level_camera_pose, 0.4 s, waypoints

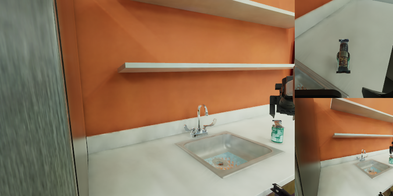R 711 235 735, 50 50 70, 81 0 -58, 74. Camera 431, -1 13 99, 100 4 0
R678559434550550570581500442074

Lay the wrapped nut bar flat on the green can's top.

R677558433550550570581500441074
